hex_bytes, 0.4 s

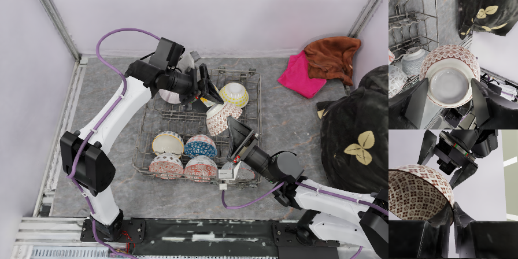R 86 682 393, -78 -24 58, 5 -94 -32, 5. L 40 695 460, 80 59 11, 60 -80 -4, 60. Camera 978, -2 88 48, 100 2 0

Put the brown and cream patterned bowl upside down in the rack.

800800800800800800FFF8017E78167F77EB818C86
